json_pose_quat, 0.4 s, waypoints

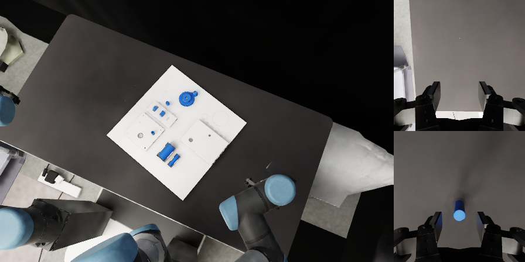R 388 -410 83, 0 0 -100, -30 -95 0, 41. L 350 480 185, 0 0 -100, 0 -100 0, 44. Camera 269 -231 1130, 22 9 -97, 39 -92 0
{"right": {"position": [0.388, -0.410, 0.083], "rotation": [0.001, 0.989, -0.150, 0.001], "gripper": 0.041}, "left": {"position": [0.350, 0.480, 0.185], "rotation": [0.001, -1.000, -0.002, 0.001], "gripper": 0.044}}

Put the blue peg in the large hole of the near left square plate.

{"right": {"position": [0.387, -0.411, 0.047], "rotation": [0.001, 0.989, -0.151, -0.002]}}
